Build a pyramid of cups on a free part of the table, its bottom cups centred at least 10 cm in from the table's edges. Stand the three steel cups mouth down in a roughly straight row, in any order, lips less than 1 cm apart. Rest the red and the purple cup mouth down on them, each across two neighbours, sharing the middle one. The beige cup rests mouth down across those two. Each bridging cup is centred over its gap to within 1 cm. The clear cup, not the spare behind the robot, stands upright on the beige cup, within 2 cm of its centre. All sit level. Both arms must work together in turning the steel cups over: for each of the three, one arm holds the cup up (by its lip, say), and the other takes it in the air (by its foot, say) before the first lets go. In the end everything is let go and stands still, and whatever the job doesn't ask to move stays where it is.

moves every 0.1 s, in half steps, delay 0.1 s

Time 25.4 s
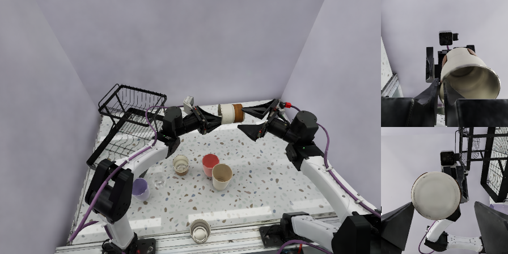C551 R544631366426502567501600497089 L530636369591499542499400498007

R485472515510500499500
R485470513510498499500
R485472515508498499500
R485472513508498499500
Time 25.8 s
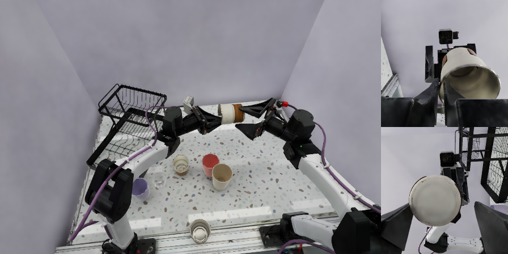C551 R542631367425502566501600497089 L530636369591499542499400499007

R487472511508498499500
R493474507508500499500
R495474508510500499500
R495474508510500499500
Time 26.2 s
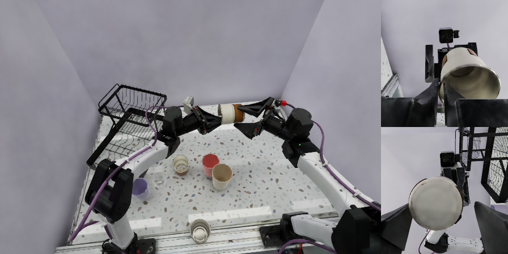C551 R541631368425502566501600497089 L530636369591499542499400499007

R495474508508500499500
R495476506508500499500
R498484504
R498496502
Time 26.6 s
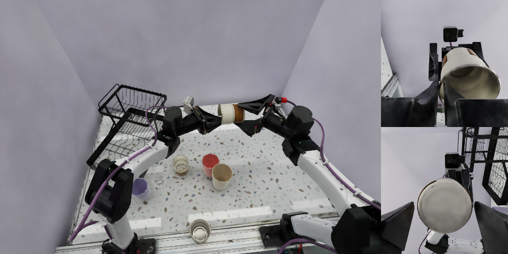C551 R540627368425500566501600500089 L530636369591499542499400499007

hold
hold
hold
hold
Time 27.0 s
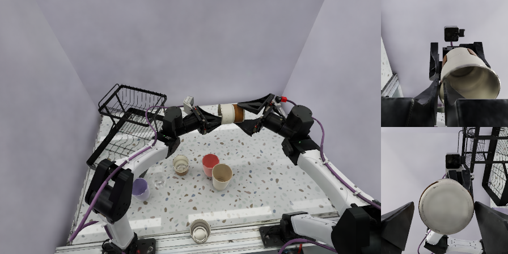C551 R540627369425500566501600501089 L530636369591499542499400499007

hold
R500500498500500502460
R500500498500500502460
R500500500500500500460
R500498498500500502460 L500504500
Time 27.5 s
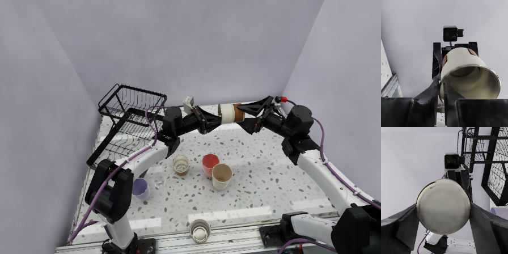C551 R540628369425501566502600501068 L530636369591498542499400498007

R500498498500500502460 L500506500
R500498498500500502460 L500504500
L500504500
L500504500
L500504500
L500504500
L500504500
L500504500
L500504502
L500504500
L500504500
L500504500
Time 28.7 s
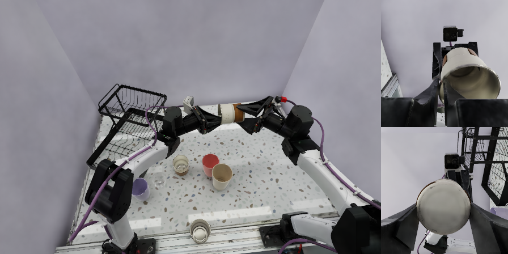C551 R540628369425500566501600501068 L530636369591498542499400498007

L500504500
L500504500
L500504500
hold
L500504500
L500504500
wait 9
R499500494500496500490 L500502500500500500528
R497500488500492500490 L498500500500500500528
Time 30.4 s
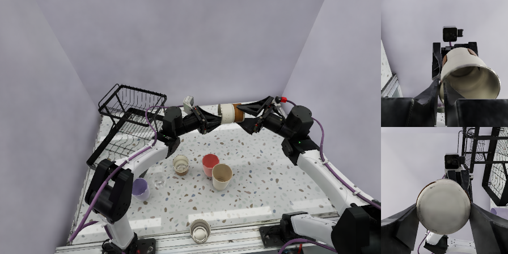C551 R540628369425500566501600501068 L530636369591498542499400498008

R511506489498492498490 L484508499498500504526
R525520494495492493490 L468514495497502506500
R538536499495494488490 L455520490495500510500
R548544504495496484490 L445526485493500511500
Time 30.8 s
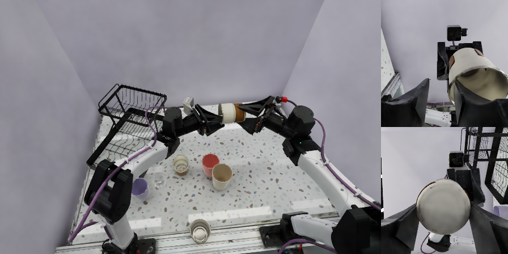C551 R541626368424499565499600500068 L529638368591501542501400499035

R549566509499496472490 L444530473492496521500
R549588511501496462490 L454536454493496532500
R541596510500494460490 L469530447495498532500
R535596511498494460490 L475522445499500530500
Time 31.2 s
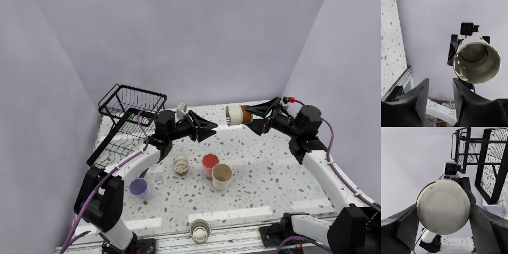C551 R549632369426506567510599502068 L521644362589515543515401503035

R533594513497494462490 L476528454499500530500
R535590515497494462490 L480538452495500532500
R539584516499494462490 L483540448495500532500
R545588516500494456490 L479540440495498536500
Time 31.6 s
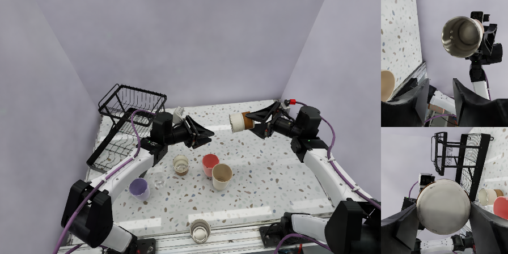C551 R554644371428518567525597501068 L517648355586528543529404504035

R551592519502494452490 L474542433496496540500
R547582514502494454490 L473538441497496538500
R553588517503494450490 L470542437496496540500
R557590517503494448490 L468550435494496544500
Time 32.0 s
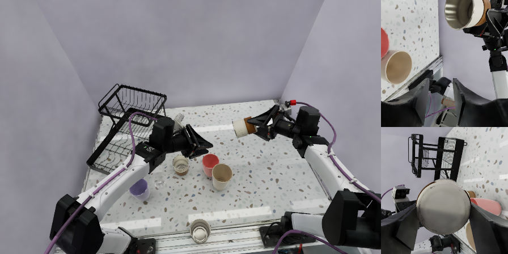C551 R559652373432529567540591502068 L515652346581541542544410504035

R553578517502494454490 L471546443494496540500
R557582517500496452490 L470546437494496542500
R561582518501496448490 L466546437494494544500
R553568517502496454490 L469540447495494538500
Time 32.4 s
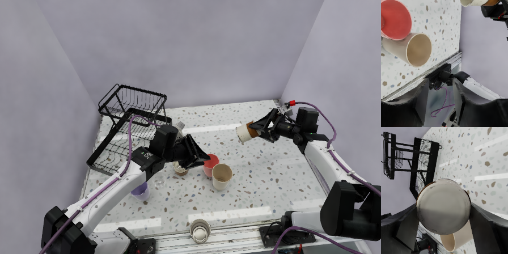C551 R566663376440542568560580504068 L511658335570559541562422506035

R560568520503496450490 L467538441495492538500
R564568520503496448490 L465540441494490540500
R557558517500496456490 L470534451495490534500
R561558518500494454490 L469538445495490538500
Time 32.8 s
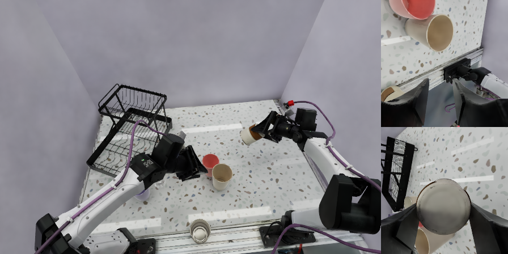C551 R572671379450551570575566506068 L508663324559571538575435506035

R563560518501494450490 L465540445496488542500
R557552515500494456490 L470534451497488536500
R561552518500494454490 L469532445497488538500
R564548520501494450490 L465532449496486540500
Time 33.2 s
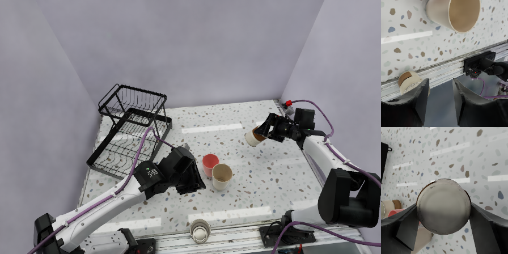C551 R578676381459557571585553507068 L505669315547581536586449505035

R559542517500494456490 L468526457499486534500
R562540522500496452490 L471526449499488536500
R564540524503496450490 L468528451499484538500
R558534523502494454490 L474524457499484534500
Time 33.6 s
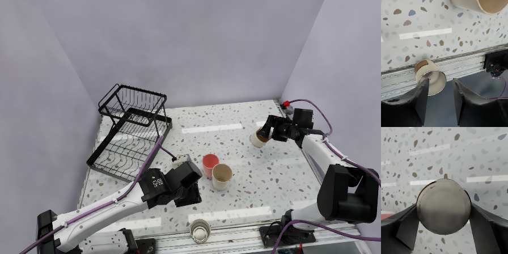C551 R584681384470563572593536507068 L501674305531588535594465505035

R560534526502494452490 L476526452499486538500
R558534523500494452490 L478524456501484536500
R554532521500494456490 L482518458503486532500
R547536516497492462490 L485520463503486528500
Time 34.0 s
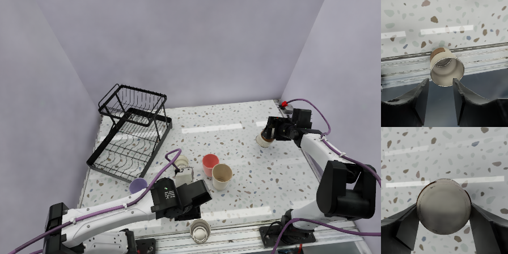C551 R592685386483565574598518506068 L498680295515593532598483504035

R537538511497492468490 L488516475504484522500
R530540507495490471490 L494514481504486518500
R524542502492492475490 L497512486505488516500
R516544497490490479490 L499506492505488512500
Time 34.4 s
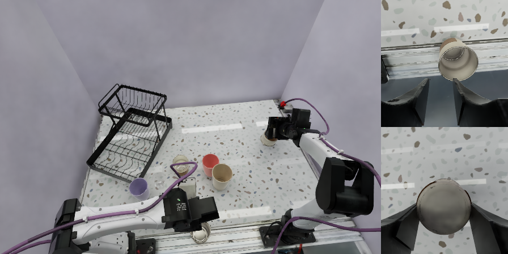C551 R597686389492565575600506505068 L496684288504595531600494504035

R511548493487490485490 L502506500505490509500
R505554488487490489490 L503504506506490505500
R503556484487492493490 L505506509506490503500
R502560482485492493490 L505510509506492503500
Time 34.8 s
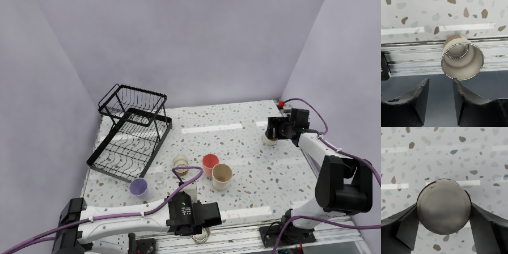C551 R598688390494565576600502506068 L496685286501595531600498504035

R501558484485492493490 L505514509506492503500
R501552486487492493490 L503514508506492503500
R501546486486490495490 L501514508506492505500
R501540486488490495490 L501512508506492505500
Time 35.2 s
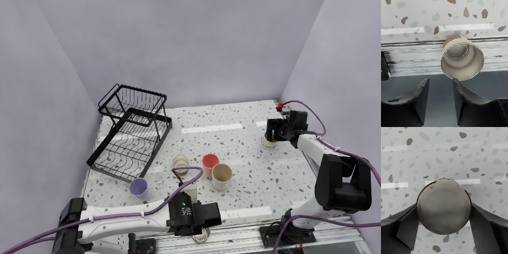C551 R598691389495566575600501506068 L496686286501595531600498504035

R501538486488490495490 L503510508506492505500
R503538486489492493490 L503510508506492505500
R503540484487492493490 L503510508506492505500
R503536484486492495490 L503506508506492503500
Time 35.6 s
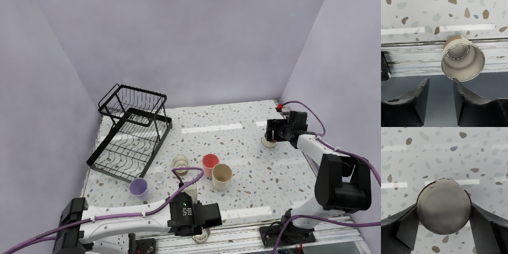C551 R598692389494567574600500507068 L496687286499595531600499506035

R503526488490494497490 L501502506504494500500
R501514490494496497490 L502498504
R499504492
R497502494
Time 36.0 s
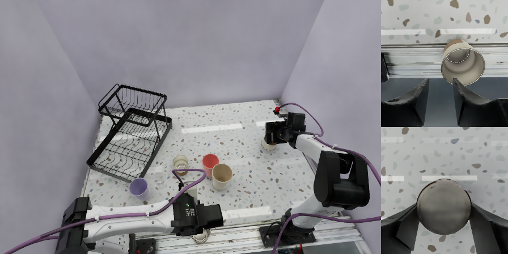C551 R598696388494569572599498510068 L496687287498594533600500509035

R498500496
hold
hold
R498496500
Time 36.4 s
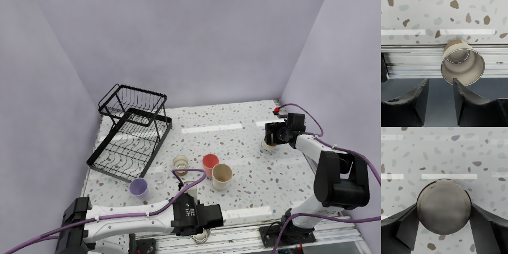C551 R598696387494570571599498511068 L496687287498594533600500509035

R498496502
R498496502
R498496502
R498496502
R500496502
R500496502
R500496502
R500496502
R500496500
R500496500
R498502502500500502507 L516520501501502492500
R498506504 L528540505501502488500
R498508504 L528542505501502488500
R498512504500500502500 L512554501
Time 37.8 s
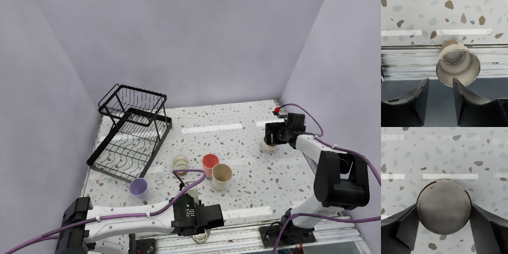C551 R598696387493570571599499511068 L498689288501594534600496508035

R500518504 L504554500500500498500
R500518504 L496550500
R502520504 L492544499499500506500
R501522506498500502500 L490540499499500506500
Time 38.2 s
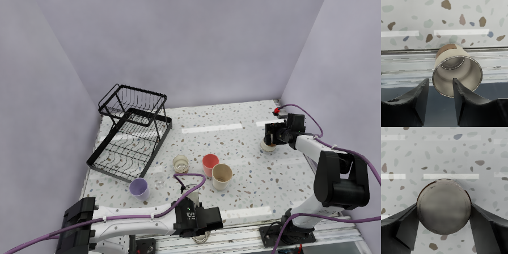C551 R597697387493570571599500511068 L499695288503594534599494508035

R501522506 L486540499499500508500
R501522506 L482536498499500508500
R501522506 L484530499499500508500
R501522506 L482530498499500508500
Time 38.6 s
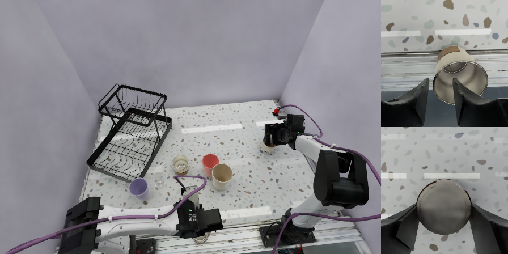C551 R597698387492570571599500511068 L498699287501594534600496508035

R503522506 L482528498499500508500
R504524504 L482526498499500508500
R504524504 L486520499499500506500
R504524504 L488516499
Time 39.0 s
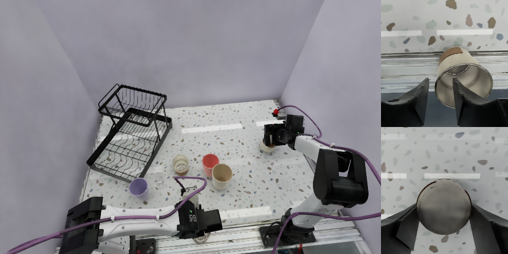C551 R597699387492570571599501511068 L498700287500594534600497508035

R504522504 L486516499
R504520504 L484516499499500506500
R504516504 L486514499499500506500
R504514504 L492508499
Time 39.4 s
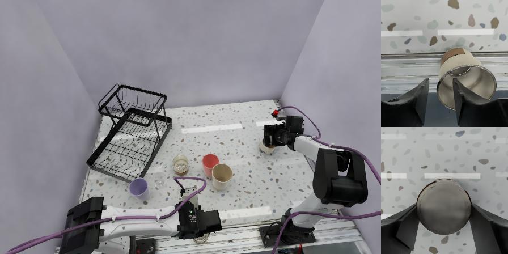C551 R597700387492570571599501511068 L496702287499594533600499508035

R504516504
R504516504
R504514502
R504510500
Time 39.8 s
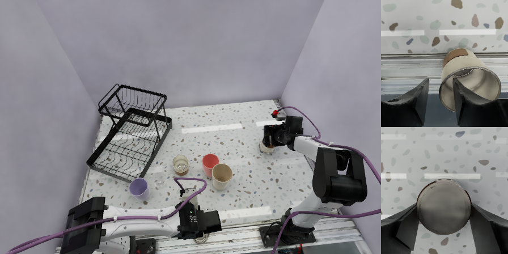C551 R597701388492571570599501511068 L496702287498594533600499508035

R504502500
R504496502
R504498502
hold
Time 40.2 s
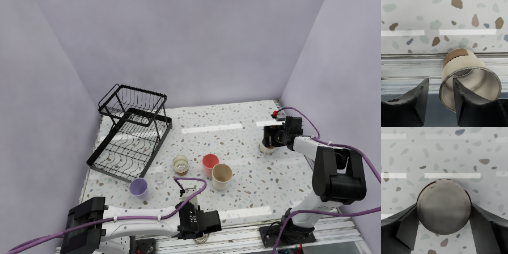C551 R597702388492571570599501511068 L496702287498594533600499508035

hold
hold
R500498500498500500520 L500500500500500500465
R500498500498500500520 L500500500500500500465
R500498500498500500516 L500500500500500500477
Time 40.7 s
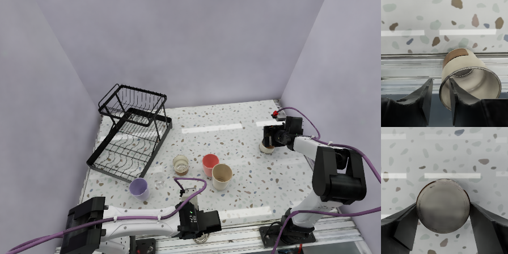C551 R597702388492571570599501511086 L496702287498594534600499508006

L500500500500500500495
L500500500500500500495
L500500500500500500495
hold
hold
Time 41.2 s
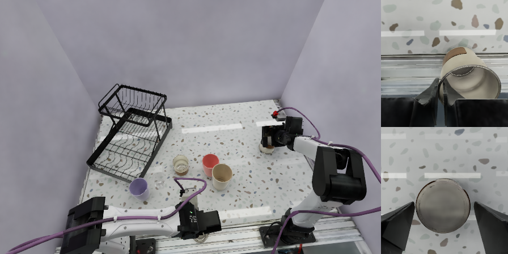C551 R597702388492571570599501511087 L496702287498594534600499508006

hold
R499502494496500500500 L490498497498500504495
R497508486492500501500 L480496496497500508495
R496496476492500501500 L480480494497502510495
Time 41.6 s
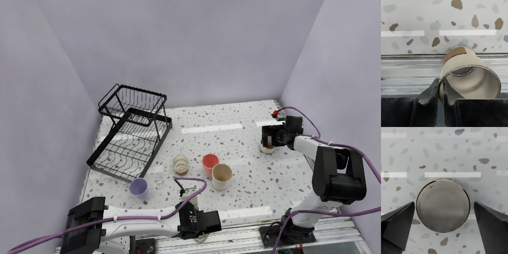C551 R597702387492572569599501511087 L496702287498594534600499508006

R497480472494498501500 L478464494495504510495
R497448462498500504500 L490430499494504501495
R496416455501502506500 L510398505493504489495
R489402463507502513500 L530386523495504471495
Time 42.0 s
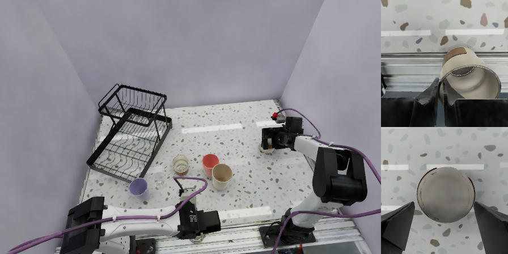C551 R597702383491576565599503510087 L494699287494594533600504506006

R480410472507500517500 L532390541495502463495
R474434476502500522500 L525404553497502462495
R468456473495500528500 L527416551499504464495
R464460473495500532500 L534422545499506464495
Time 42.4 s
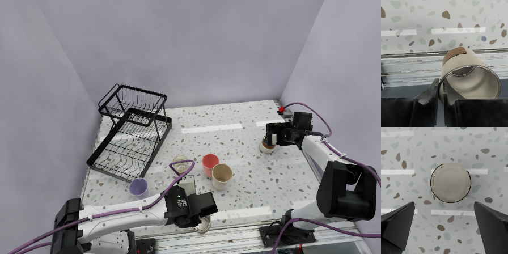C551 R595690380485573567599510511087 L497685295508594532599489508006

R464450475499500532500 L542422542502508460495
R462442478501500532500 L550418547502506456495
R462440480503502532500 L554416549504506454495
R461440482501502532500 L556412551504506452495
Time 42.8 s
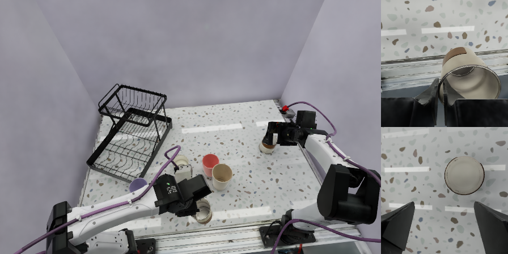C551 R592686377477572565597522510087 L498680300516594531598481508006

R462444480501502532500 L558410551507506450495
R464444481501500532500 L557410553509508449495
R464444481501500532500 L557406553509508449495
R464442481501500532500 L559404554511508447495
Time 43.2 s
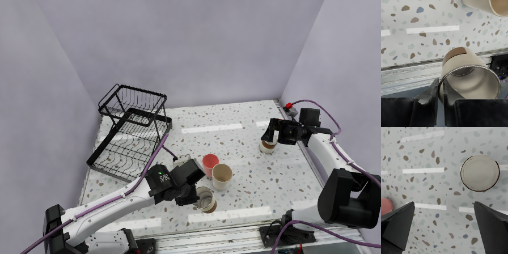C551 R587680376468569565593535509087 L501675307528591531594468509006

R462440480501500532500 L559402556511508447495
R462442478501500532500 L559402556513508445495
R454430476502500540500 L566390572514506437495
R446418473502500548500 L574378589517506429495
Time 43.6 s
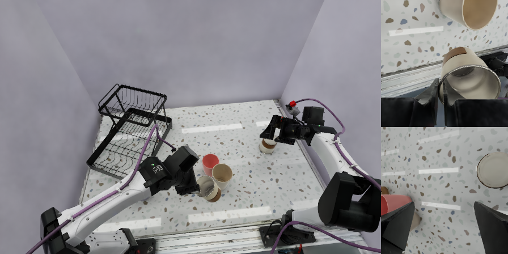C551 R583674374459565564588547508087 L504669315540586532589455510006

R456430478502500540500 L568388572516508439495
R456426480504500541500 L570390573518510439495
R455424482506498541500 L570398569518512439495
R459428484507498537500 L564400568515512441495
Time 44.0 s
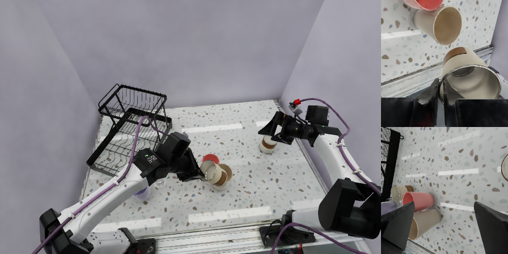C551 R578666372449557565578562507087 L509661325555575535578438510006

R453422482506498541500 L563396582518508437495
R452420480506498545500 L565392582518508433495
R456428480504498541500 L562392572520510438495
R452428474502498542500 L561390576520508436495
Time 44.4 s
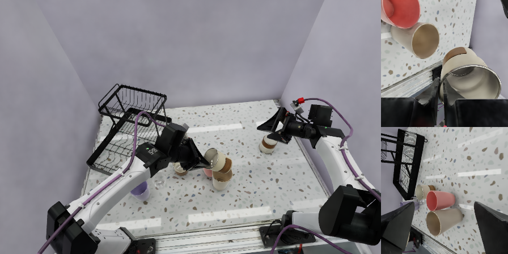C551 R573657370441546566566575506087 L514657335568563537565425510006

R449432469500496546500 L561392578520510434495
R452446472498496540500 L554400567520510440495
R451446467498496544500 L553402575520508438495
R447442467496496546500 L551400575520510434495
